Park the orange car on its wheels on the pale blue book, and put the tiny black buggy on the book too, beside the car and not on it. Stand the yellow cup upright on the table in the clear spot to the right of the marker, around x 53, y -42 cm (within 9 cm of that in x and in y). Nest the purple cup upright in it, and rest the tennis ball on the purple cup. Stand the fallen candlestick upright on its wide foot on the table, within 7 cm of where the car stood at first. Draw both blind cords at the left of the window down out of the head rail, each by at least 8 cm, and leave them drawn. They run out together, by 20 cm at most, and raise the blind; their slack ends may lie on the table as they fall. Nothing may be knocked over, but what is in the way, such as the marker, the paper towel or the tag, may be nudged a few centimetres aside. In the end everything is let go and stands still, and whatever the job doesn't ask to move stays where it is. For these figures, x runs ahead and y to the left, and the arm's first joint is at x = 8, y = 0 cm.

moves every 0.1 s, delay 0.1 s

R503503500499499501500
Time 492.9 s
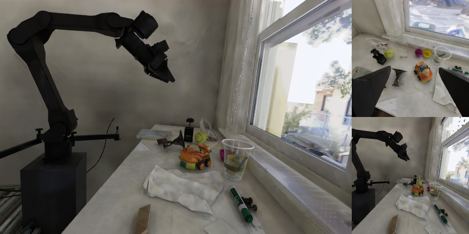C508 R493491409575562523528501404087

R511511499495497503500
R523523498491494507500
R532535496487491510500
R537545494485489512500
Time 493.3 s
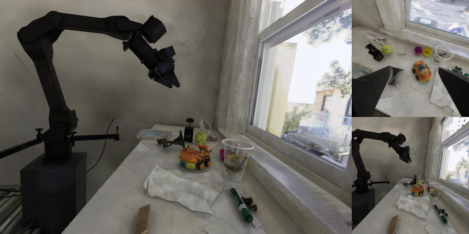C508 R499498409570569521534495406086

R538553491485486513500
R537560488487484514500
R533563485489484514500
R527562485491485513500
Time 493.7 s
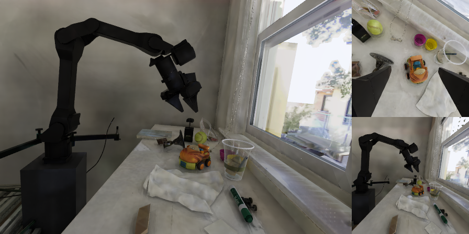C508 R513520405551584519553486417086

R521555486493487512500
R514543489496490509500
R508526492498494505500
R503510496
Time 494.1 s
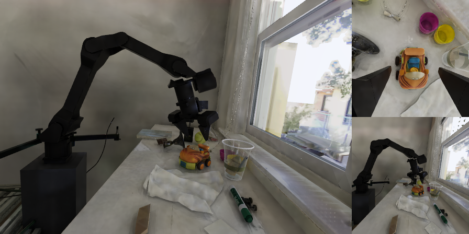C508 R520540400534592519568489428086

R502501499
hold
hold
hold
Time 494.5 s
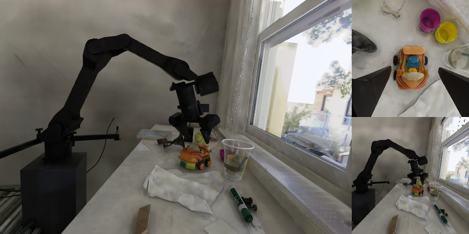C508 R521542399533592519569490429086

hold
R501505501
R501511501
R501515501
R501516501500500501500
R502515501
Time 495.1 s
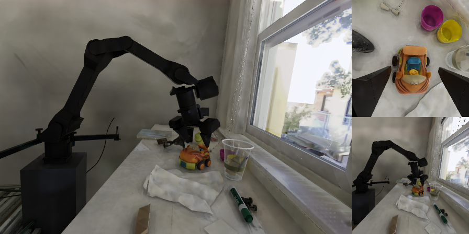C508 R522546400533592519569490429086

R502515501
R501509500
R501508500
R502509500
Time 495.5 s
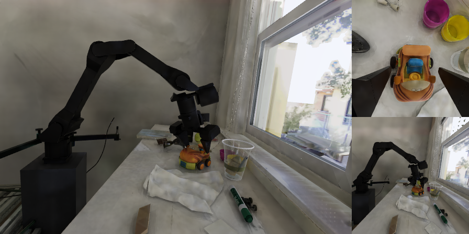C508 R522550400533592519570490429086

R501508500
R500507500
R501507500
R501505500
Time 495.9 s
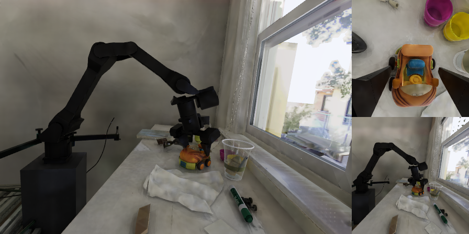C508 R523553400533592519570490429086

R500505500
R500502499500500501494
R500501499500500501494
R500500500500500500488
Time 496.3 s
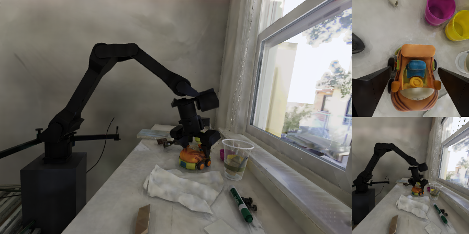C508 R523554400533593519570490429080

R500500500500500500488
R500501500500500500494
R500500500500500500488
R500500500500500500494
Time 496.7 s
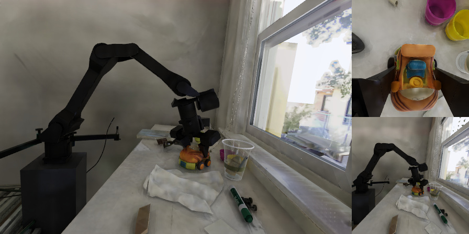C508 R523555400532593519570490429067

R500500500500500500488
R500500500500500500488
R500500500500500500494
R500500500500500500488
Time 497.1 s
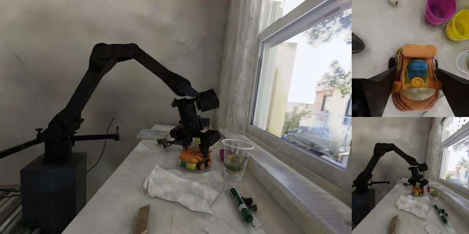C508 R523555400532593519570490429063

R500500500500500500494
R500500500500500500494
R500494500500500500494
R500489500500500500504
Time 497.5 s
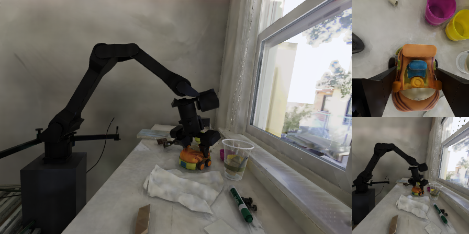C508 R523554400532593519570491429063

R500485500
R500485500
R500485500
R500487500
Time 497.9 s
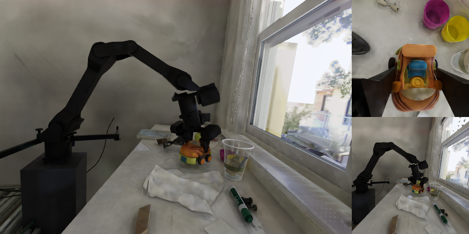C508 R523549400532593519570491429064

R500492500
R500497500
hold
hold
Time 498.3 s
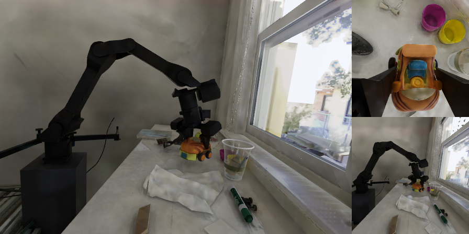C508 R523547400532593519570491429064

R498493506500498500500
R491475522500494500500
R480452540500490500500
R468438550500487499500
R459437549500486499500
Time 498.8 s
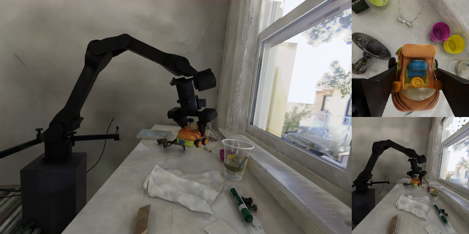C508 R517534411530593522576491436064

R459446539500488500500
R471465524500493500500
R488485509
R498497501
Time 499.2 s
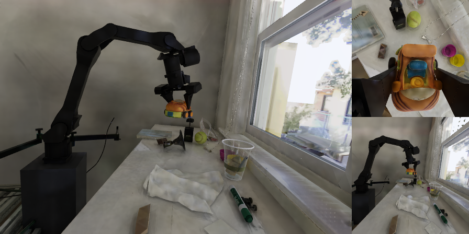C508 R504516425527592527584490447064

hold
hold
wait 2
R500504509500497500500
R499512533500492500500
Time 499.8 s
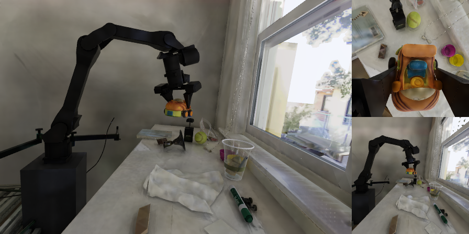C508 R504515425527593526584490447064

R495524564500485500500
R486534590500479500500
R473541604500475500500
R460543606500475500500
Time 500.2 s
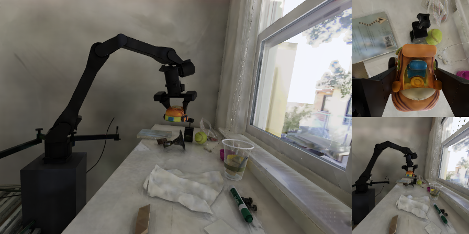C508 R500526452520593532594490468064

R452542595500477500500
R453535575500481500500
R468522545500488500500
R488509517500496500500
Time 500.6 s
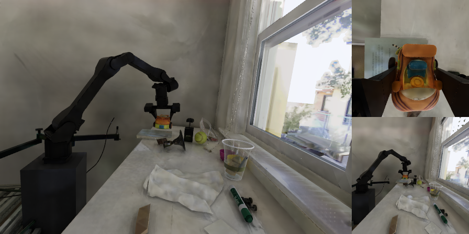C508 R482542486510593536600491498064

R499501503
hold
hold
hold
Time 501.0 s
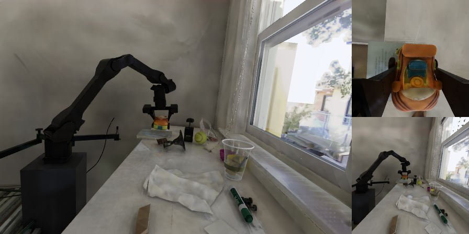C508 R481543488509593536600490499064

R502504500
R503509498500499500500
R502513498
R502514498
R501511500
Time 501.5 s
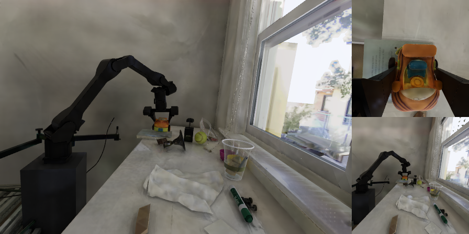C508 R482546488509593536600490500064

R500510500
R500508500
R500506500
R500504500
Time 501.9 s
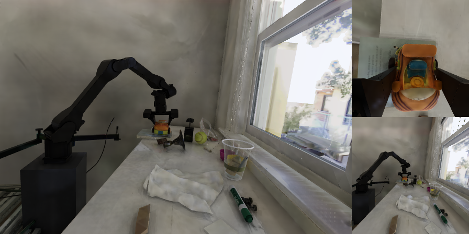C508 R482550488509593536600490500064

R500503500
R499502499500500500521
R500501500500500500521
R500500500500499500513
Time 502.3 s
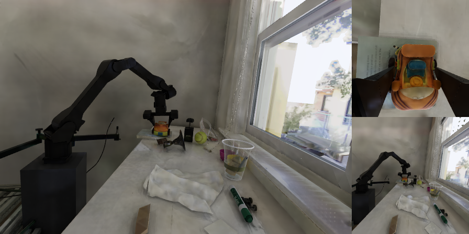C508 R482551488509593536600490500079

hold
hold
hold
hold
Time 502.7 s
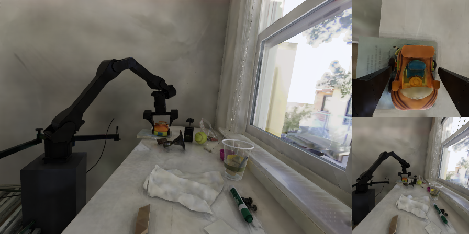C508 R482550488509593537599490501084

R499496499
R499489498
R499485498
R500483499
R499485499
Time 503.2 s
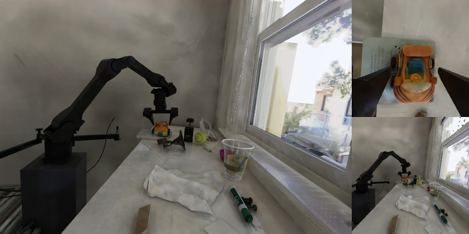C508 R481547487509593536600490501084

R500484499
R500484499
R500484498
R500485499500500500494
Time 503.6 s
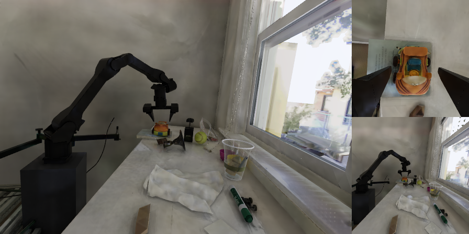C508 R481541487509593536600490501084

R500485499500500500494
R500491499501500500488
R500497500501500500488
R501500500500500500488
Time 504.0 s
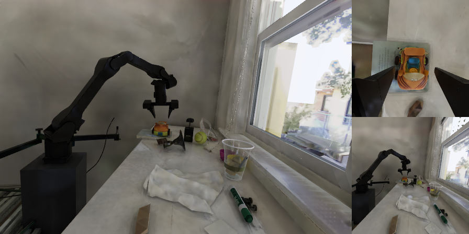C508 R481537486508593536600491500066

R501499500500500499488
R500500500500500499488
R501500500500500500488
R501499500500500500488
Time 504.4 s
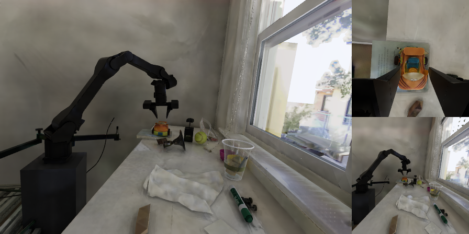C508 R481537486509593537600490500045

R500499500500500500489
hold
hold
R500500500500500500505
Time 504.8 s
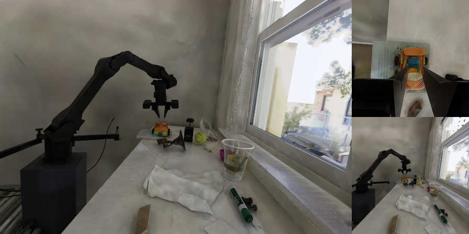C508 R481537486509593537600491500028

hold
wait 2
R510495486498500496500
R526485459493499490500
R530481450492499489500
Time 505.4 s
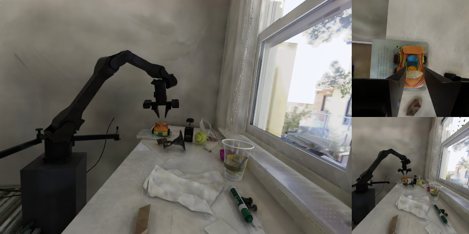C508 R483535483511593535599487501030

R517489469495499494500
R503498493
R498501501
hold
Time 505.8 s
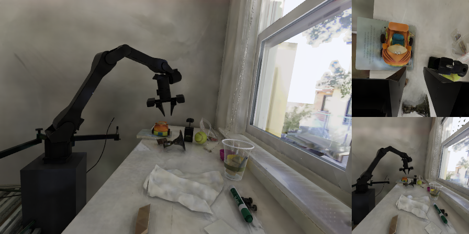C508 R490531472519594530598479504030

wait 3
R506501497499500499500
R520504488496499496500
R540508474492499492500
R557511458487498489500
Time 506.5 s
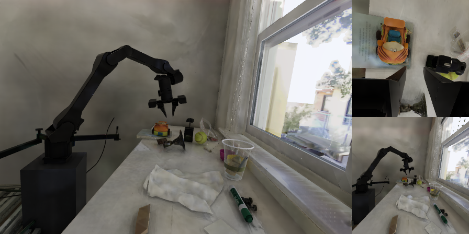C508 R494532469521594527597477505030

R567513445483497488500
R571514432479497488500
R570515420476497490500
R564515413475497493500
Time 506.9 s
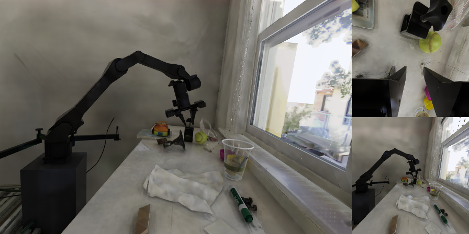C508 R521539446535594505592465517030

R554514412476497496500
R543512415477497498500
R532510425480498500500
R521507442485499502500
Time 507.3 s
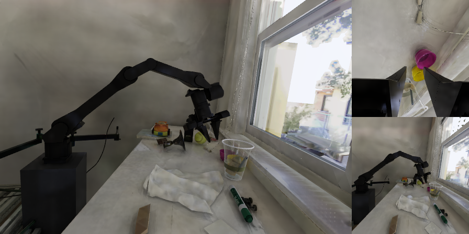C508 R541545411539589477589469532030

R512504464491499502500
R505501487496499501500
hold
hold
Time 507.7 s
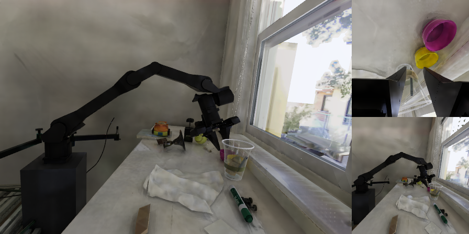C508 R545546399538587468590475537030

hold
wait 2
R503503496500499500500
R506505494499497500500
R508508491499496501500
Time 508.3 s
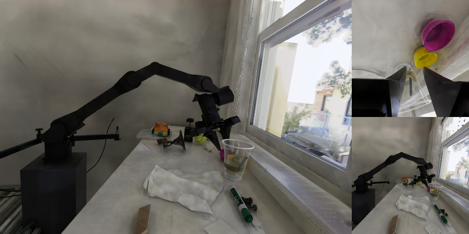C508 R546547398538587468589474537030

R507509491499495502500
R508507492499495501500
R508507492499496501500
R507508493499497501500
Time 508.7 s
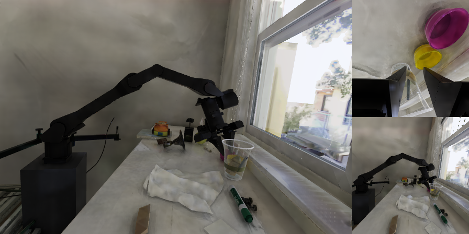C508 R549550395539587469587476543030

R506508496499497501500
R504508498
R503509500
R502508501
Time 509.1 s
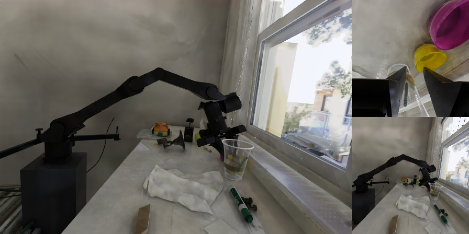C508 R551553393539587469586478547030

R502508501
R501506501
R501505501
R500504501
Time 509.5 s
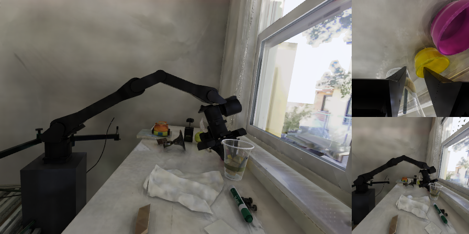C508 R552556393539587469586478547030

R501502501
R500502500501501501495
R500501501501500501495
R500500501500500500494
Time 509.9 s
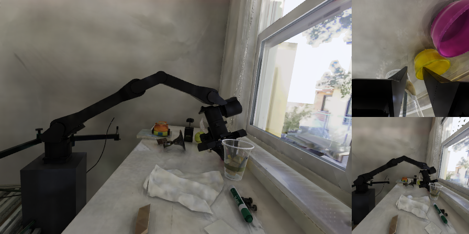C508 R552557393538587470586478546025

R500501501500500500494
R499500500500500500495
R500499500500500500494
R500501500500500500494
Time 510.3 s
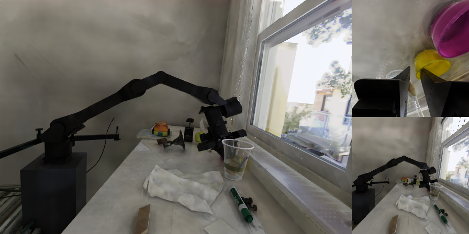C508 R552557393538587470586478546015

R501499500500500499495
R500500500500500500495
R499500500500500500495
R500499500500500500496
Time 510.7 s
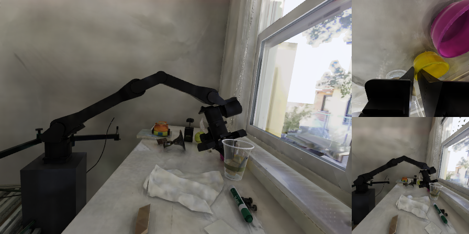C508 R552557393538587470586478546004

hold
hold
R494500499500500500507
R489499497
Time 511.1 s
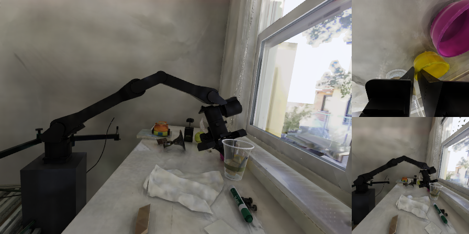C508 R551557393538587470586478546003

R487497497
R488494498
R489492500
R489491501
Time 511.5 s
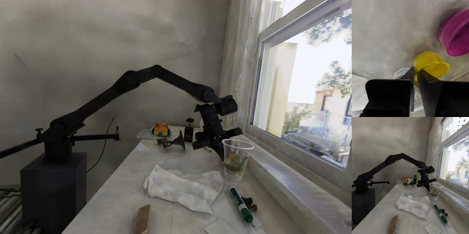C508 R547555392538587470586478546003

R489490502
R489490502
R489490502
R489490502
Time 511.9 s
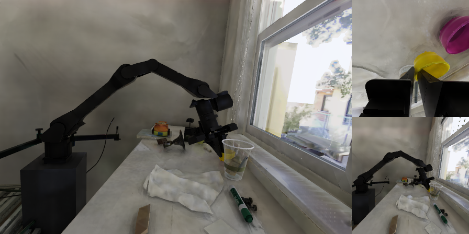C508 R542551393538587470586478546003

R492489502
R493488501
R496486501
R498486500
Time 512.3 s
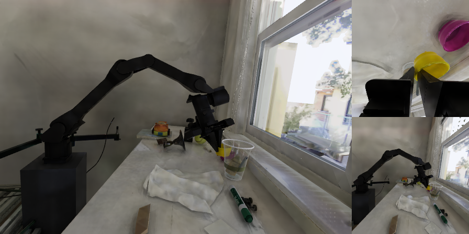C508 R539547394539587470586478546003

R500485499
R499485499
R499484500
R500484499
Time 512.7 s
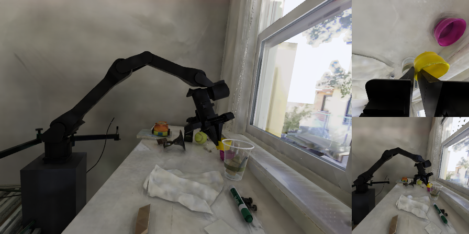C508 R539541394538587470586478546003

R500490499
R500496499
hold
hold
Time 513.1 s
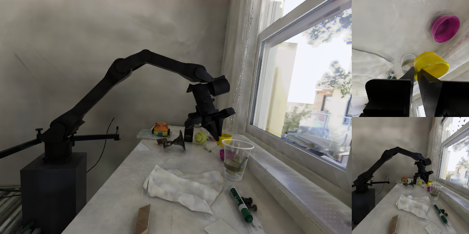C508 R539538394539587470586478546003

hold
R503469501500500494500
R502411500501500482500
R497392499502500479500
R496435499502500487500
R498486499
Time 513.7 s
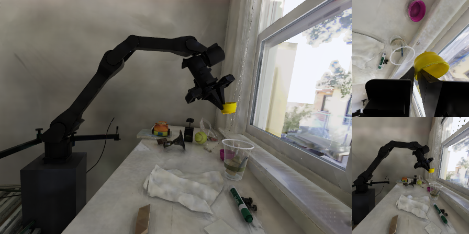C508 R539508394556578471579460545003

R500506500
R500502500
hold
hold
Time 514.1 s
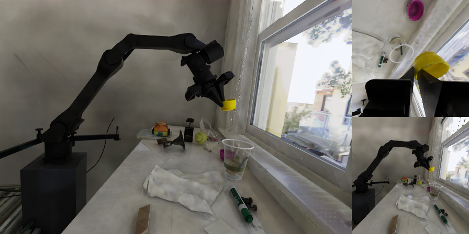C508 R539508394556578471579460545003

hold
R502504490499502501500
R509516466499507503500
R514531433498513505500
R513546403498519507500
R505556384499522508500
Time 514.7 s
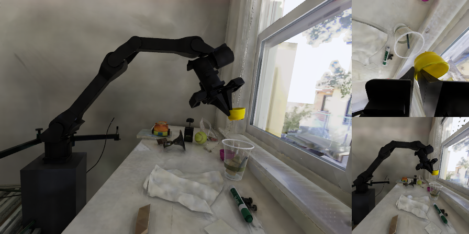C508 R543516376548580464586464536003

R492560375499524509500
R479559378500523509500
R471554392501520507500
R469543416501516505500
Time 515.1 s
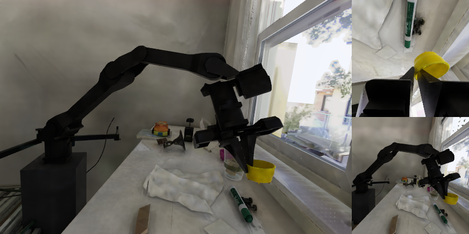C508 R538540328524584451597475506003

R478527450501510503500
R491511481500504502500
R500502498
R501499501
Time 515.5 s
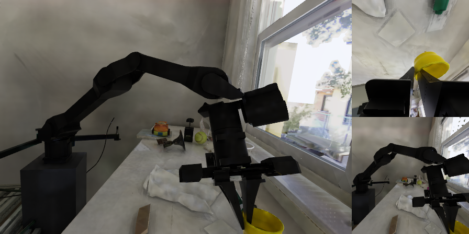C508 R530549310515585450598479494003

hold
hold
hold
hold
